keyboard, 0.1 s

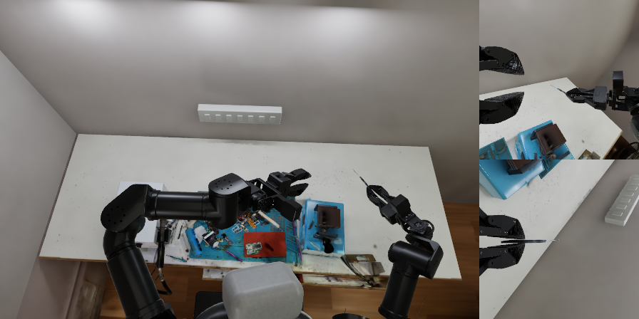R 495 1133 438, -31 51 80, 80 -33 51, 6. L 216 958 400, 77 51 38, -19 76 -62, 28. Camera 1353, -1 90 45, 100 1 0

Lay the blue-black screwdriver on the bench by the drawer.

R> d44 f40 s28 k3 e8 j3 x6
